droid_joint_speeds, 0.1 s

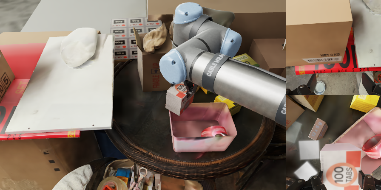R joints -47 -120 -70 -81 89 82, 604 -110 224, 1 -3 -100, -63 -77 1, 62. L joints -44 -52 -110 -85 71 41, 371 546 452, 49 4 -87, 2 -100 -3, 88. Camera -4 7 848, 69 2 -73, 1 -100 -2

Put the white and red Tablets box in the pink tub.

[-0.20, 0.23, -0.39, 0.15, 0.01, -1.28, 0.75, 0.00, 0.00, 0.00, 0.00, 0.00, 0.00, 0.00]
